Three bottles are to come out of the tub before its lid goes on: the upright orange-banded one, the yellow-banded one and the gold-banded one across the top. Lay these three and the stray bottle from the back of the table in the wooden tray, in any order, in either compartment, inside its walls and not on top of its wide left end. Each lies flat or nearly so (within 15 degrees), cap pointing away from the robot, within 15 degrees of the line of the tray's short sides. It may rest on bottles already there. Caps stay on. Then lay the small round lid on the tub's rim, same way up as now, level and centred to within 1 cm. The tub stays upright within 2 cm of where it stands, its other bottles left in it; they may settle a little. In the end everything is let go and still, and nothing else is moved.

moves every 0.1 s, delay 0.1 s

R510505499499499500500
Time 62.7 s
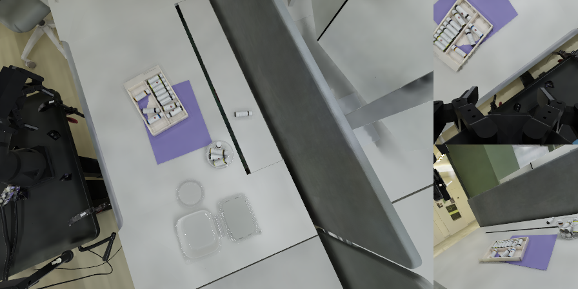C579 R385625296501600499471499404085

R519509497498498499500
R537518495497497498500
R548524493496496498500
R559531492495495498500
R562533492494495498500
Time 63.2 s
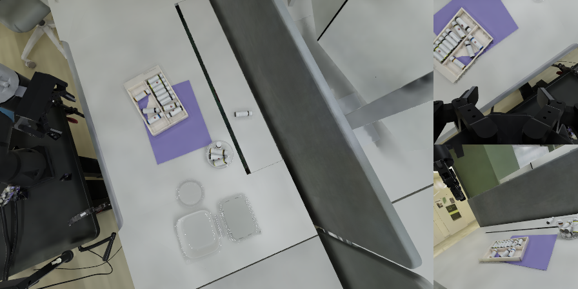C579 R402632293504600494475495403085

R564533492494495497500
R564533492494494497500
R564533492494494497500
R564533492494494497500
R564533492494495497500
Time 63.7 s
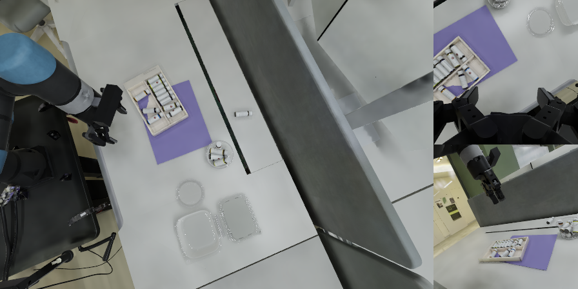C579 R432647290511598485483487402085

R564533492494494497500
R564533492493494497500
R564533492493494498500
R564533492494495498500
R565533492494495498500
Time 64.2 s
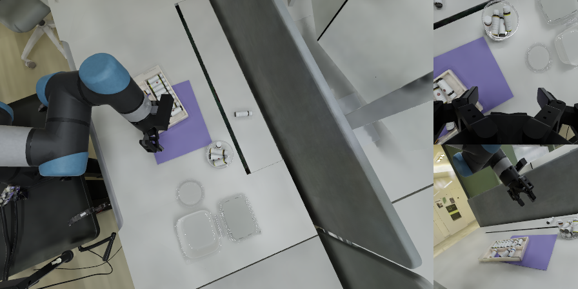C579 R462661286517596477491478403085

R564534492494495497500
R563536491494494497500
R550542491496495498500
R539546491497497499500
R520540492
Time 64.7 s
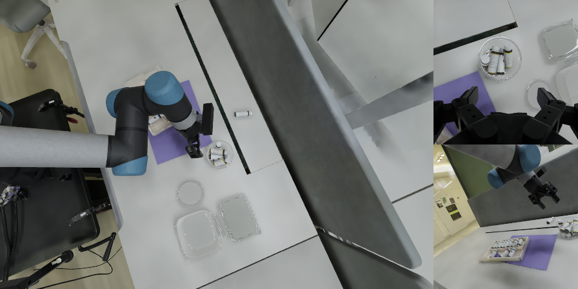C579 R488678282523593471496471404085

R511531494
R501516497
R500509498
R499503499
R499503499
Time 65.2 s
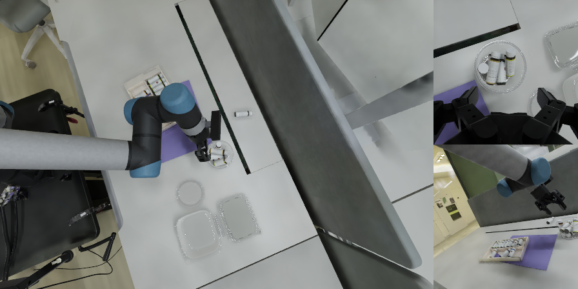C579 R491685281524593470496470405085

R498503500
R498503500
R499503500
hold
hold
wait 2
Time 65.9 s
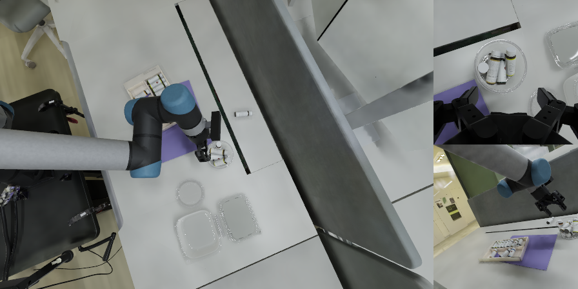C579 R491686281523593470497470405085

R506502498500499500460
R513505495500499499460
R520507494501498499460
R521507493501498499460
R522506494501498499475
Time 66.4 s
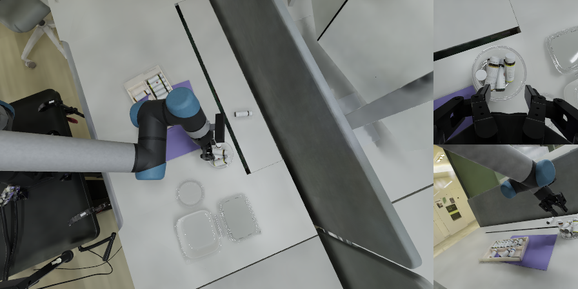C579 R496688279525593472498471404040

R522507493501499499486
R521509494
R520511493501499499500
R516513493
R514515493
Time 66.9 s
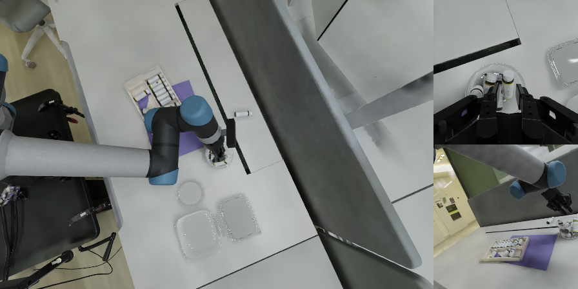C579 R505692276526593473500472404025

R510516494
R508517495
R505513495
R504511496
R504508497
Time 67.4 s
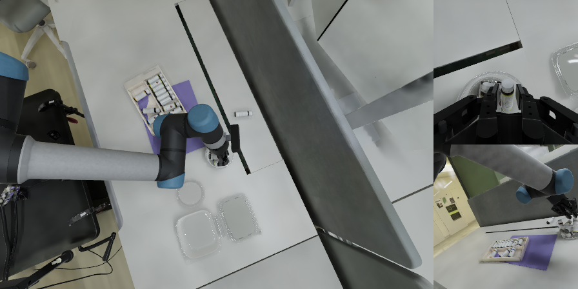C579 R508699274526593473500472404025

R504508497
R503505498
R502502499
hold
hold
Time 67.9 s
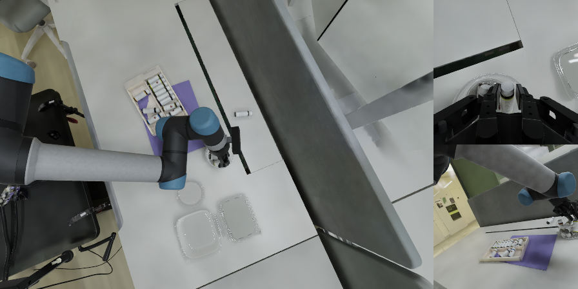C579 R509701273526593473500472404025

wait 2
R501500500501499499475
R501500500501499499475
R500500500500500500478
R499499500500500500480
R500499500500500500480
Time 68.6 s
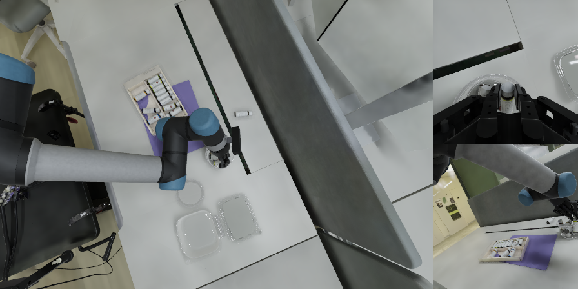C579 R509701273527593473500472404020

R500500500500500500480
hold
hold
hold
hold
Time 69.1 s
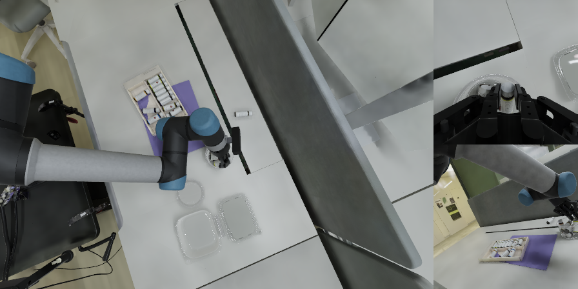C579 R509701273527593473500473404020

R500494501
R499488502
R499475503500499501490
R500465503
R497457506500498502490
R495454510501498503490
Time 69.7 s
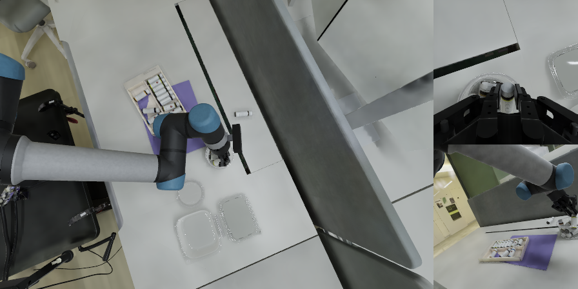C579 R508692274525593474501473404020

R484467524501496507490
R476481535501495509490
R464497549500494511490
R460501554500493512490
R457504558501493514490
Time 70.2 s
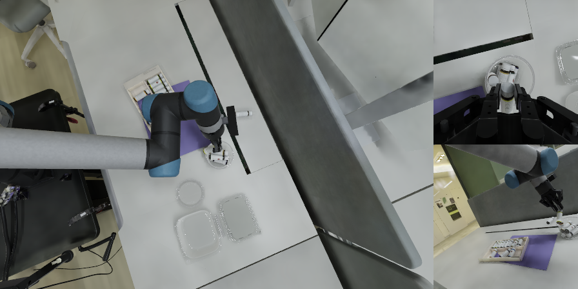C579 R496685290513596476513474404020

R457504557501492514490
R457504557501493514490
R457504557500492513490
R457504558501493514490
R457505558501492514490
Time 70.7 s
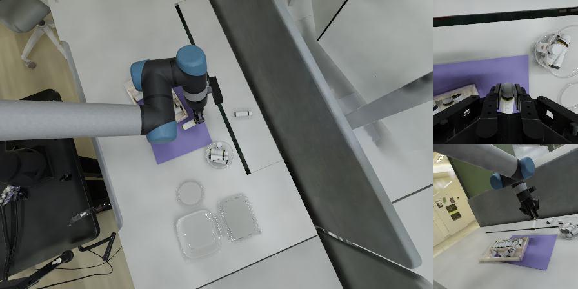C579 R476688316493597477530480407020

R457506558501493514490
R457507557500493514490
R457507557501493514490
R457507557501493514490
R460510554501493513490
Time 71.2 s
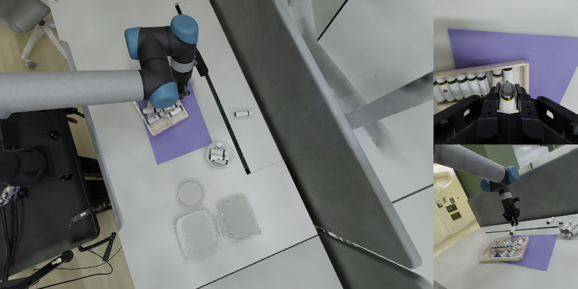C579 R456691342474594477544490411020

R463512550500494511490
R468513543500495509490
R471513538500496507490
R474515534500497506490
R475517533501497506490
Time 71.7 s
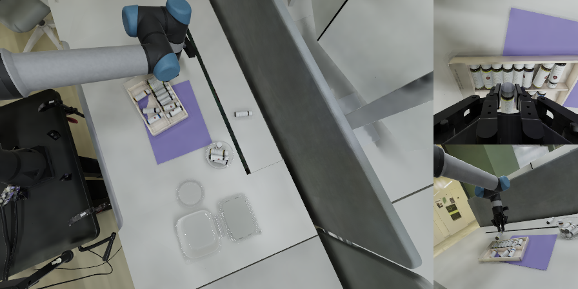C579 R441697361463589475551497414020

R480515527500498505490
R485512521500498503490
R492507511
R496503505
hold
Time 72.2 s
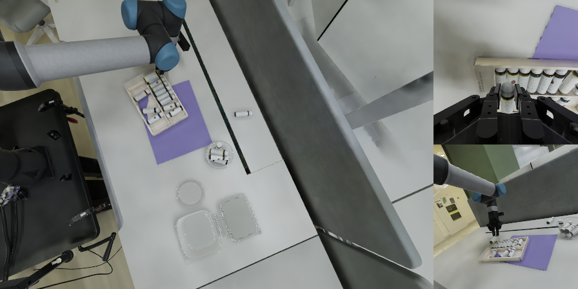C579 R435701369460588474554499416020

hold
R500509501499501502490
R500517501498502504490
R500520501498502504490
R500516500
R501511500
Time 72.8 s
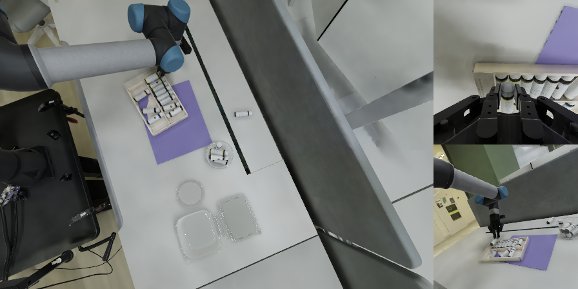C579 R434707370456585473552500415020

R502509500
R501506500
R501503499
R501500499500500500514
R501500499500500500509
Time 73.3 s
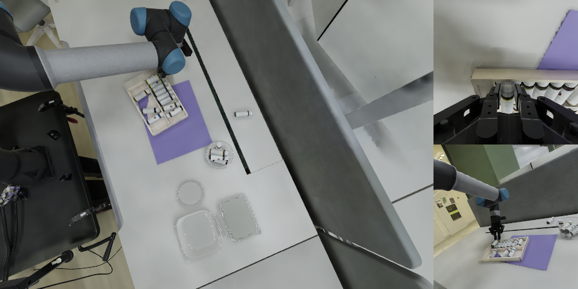C579 R435709370456585473552500415020

R501500500500500500509
hold
hold
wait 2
R502491500
R504482501
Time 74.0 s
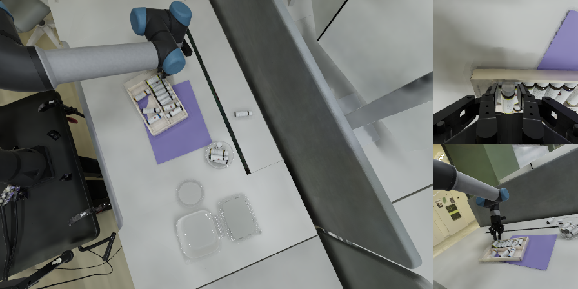C579 R435709370456585473552500415029

R510471494501502499511
R514466487502504498511
R520458473503507497510
R523454465504508496500
R528455455505509495500
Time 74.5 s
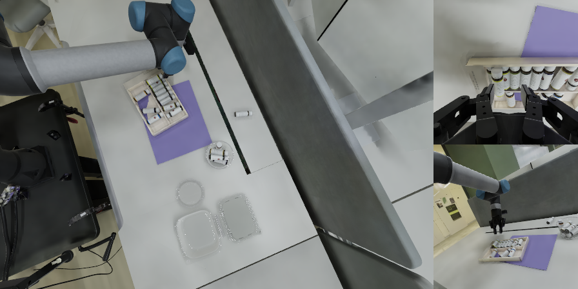C579 R442694362456587478546501411040

R530459451506510494500
R533470446506511494500
R534479444506511494500
R536490442506511494500
R536495442507511494500
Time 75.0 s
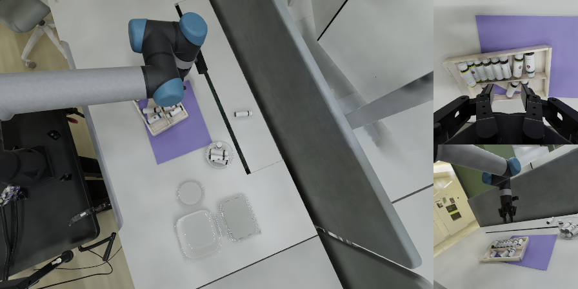C579 R457683338462592493531506405040

R536498441507511494500
R536498441506511495500
R536499441506511495500
R536499442506511494500
R536500442506511494500
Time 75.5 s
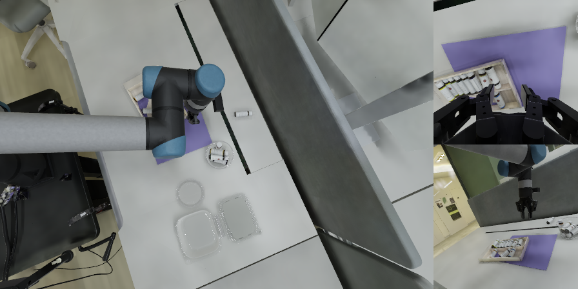C579 R474683311470595509514514402040

R536500441506511494500
R537501441506511495500
R537501441506511494500
R534501447506511495500
R530501451505510495500
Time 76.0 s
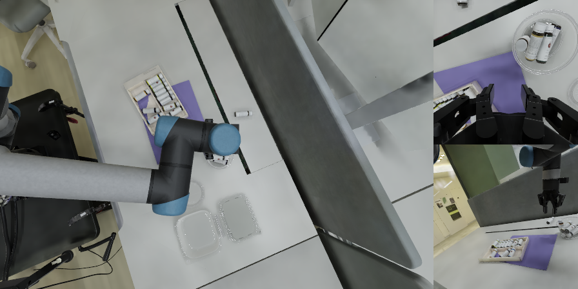C579 R490683285481596522498522403040

R523501465504507497500
R517500474502504497500
R508500489
R503500495
hold
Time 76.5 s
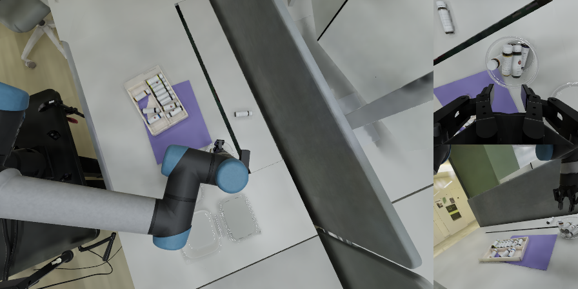C579 R497683274486595527493526404040

hold
R508508502499498500489
R515516504498496499489
R525527508497493498491
R528532510496491497500
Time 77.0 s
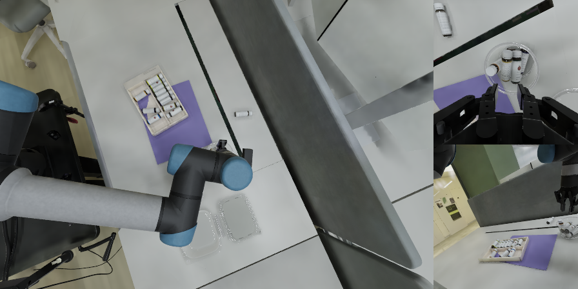C579 R501688275486596524497524403029

R523531510497492497500
R514527508498495498500
R505523507
R501523506
R499518505
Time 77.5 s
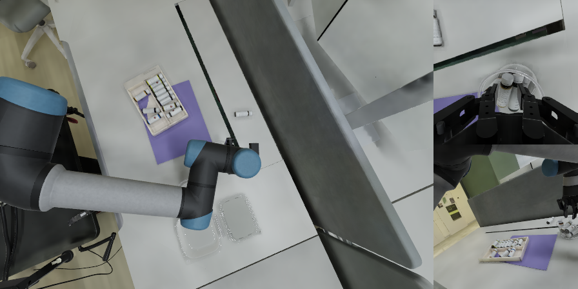C579 R508701278487597520505521402030

R498515504
R498512504
R497512504
R498508504
R498505503
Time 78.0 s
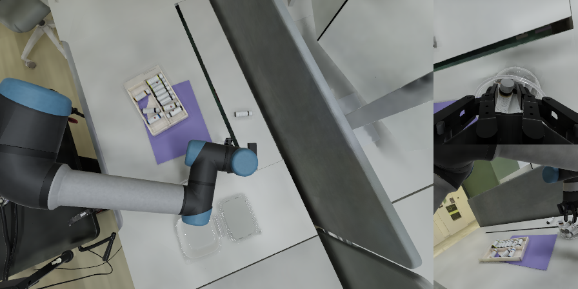C579 R507706279487597520505521402030

R499502502
R499501502
R499501502
R499501502
R500500501499499500470
R500500501499500500470
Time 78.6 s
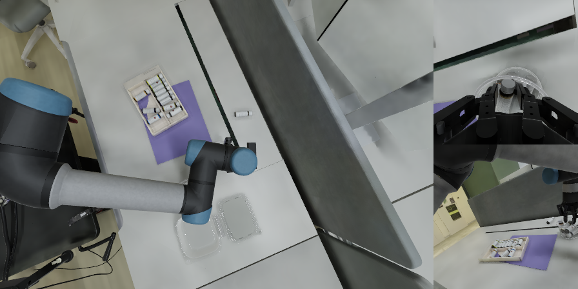C579 R507706280487597520505521402027

R500500500500500500473
R500500500500500500479
R500500500500499500479
R500500499500500500479
hold
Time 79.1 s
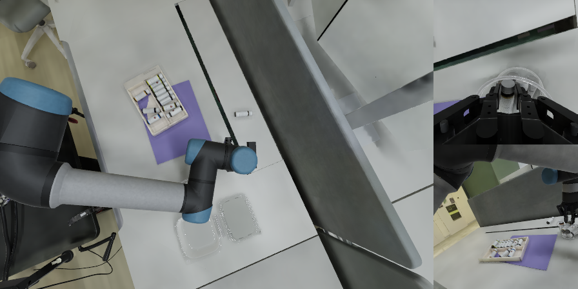C579 R507706280487597520505521402021

hold
hold
hold
R500494500
R500488500
R500475499
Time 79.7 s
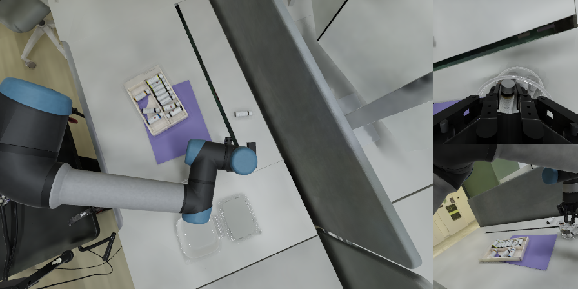C579 R507705280487597520505521402021

R501465499499499500490
R500455500499498500490
R499450502498497500490
R488461515498496500490
R480475526497494501490
